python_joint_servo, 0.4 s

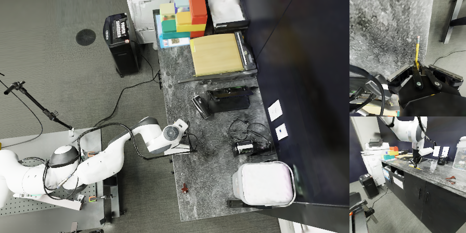R joints -9 73 42 -49 -35 119 -70, 803 181 45, 9 17 -98, -100 1 -9, 6. Camera 768 -132 1427, 3 30 -95, 100 -10 0
arm.servo_j([-0.153, 1.269, 0.729, -0.849, -0.604, 2.073, -1.215])
arm.gripper.move(0.006)

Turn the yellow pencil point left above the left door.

arm.servo_j([-0.144, 1.313, 0.735, -0.813, -0.619, 2.082, -1.290])
arm.gripper.move(0.000)
